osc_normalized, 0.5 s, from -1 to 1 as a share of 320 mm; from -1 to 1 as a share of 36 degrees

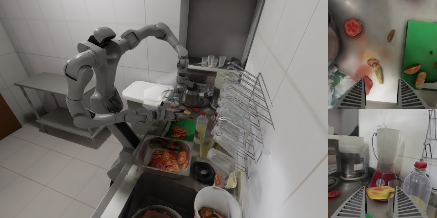R 489 123 211, 75 64 -18, 65 -75 7, 58. L 383 369 148, 0 0 -100, 12 -99 0, 69. Camera 656 -802 878, -28 77 -56, 94 34 0

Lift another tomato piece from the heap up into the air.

[0.070, -0.149, 0.003, 0.014, 0.005, -0.128, 0.09, -0.013, 0.014, -0.155, -0.002, -0.004, 0.364, -0.17]
